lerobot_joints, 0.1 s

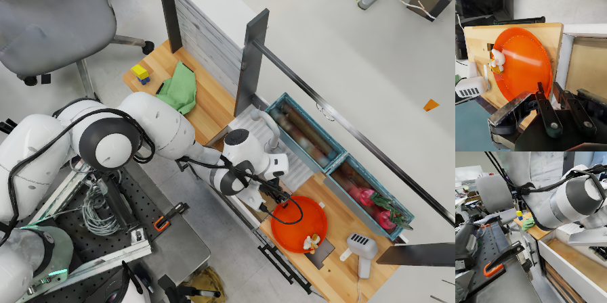R joints 18 78 -40 -94 -2 169 1, 614 -296 134, 8 -61 -79, -15 77 -62, 24. Camera 395 -288 1368, 15 19 -97, 78 -63 0
{"j1.pos": 18.2, "j2.pos": 77.6, "j3.pos": -39.6, "j4.pos": -94.1, "j5.pos": -1.8, "j6.pos": 168.7, "j7.pos": 0.5, "grip.pos": 27}

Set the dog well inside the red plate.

{"j1.pos": 21.8, "j2.pos": 70.3, "j3.pos": -40.7, "j4.pos": -101.5, "j5.pos": -2.3, "j6.pos": 168.1, "j7.pos": -0.8, "grip.pos": 31}
